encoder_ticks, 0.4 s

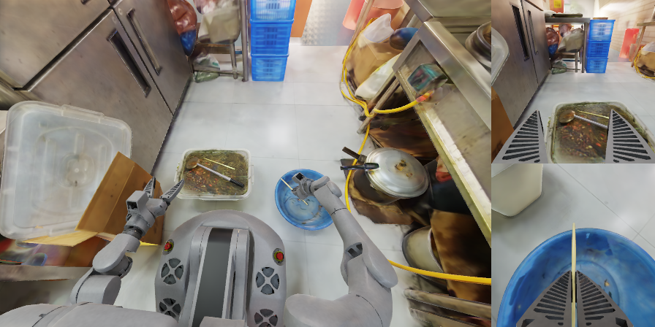R joints -32 -52 -38 -79 15 -40 37, 513 -358 195, 30 19 -94, 70 -71 7, 6. L joints 108 -1 -6 -164 -4 39 -5, 401 244 528, 92 -3 -40, -3 -100 1, 119. Camera 125 -138 1208, 48 7 -87, 7 -100 -4
1689,1452,1616,1146,2216,1597,2471,6,3277,2041,1974,186,2004,2495,1997,119

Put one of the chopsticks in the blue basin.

1653,1480,1616,1217,2198,1658,2398,1,3277,2041,1974,186,2004,2495,1997,119
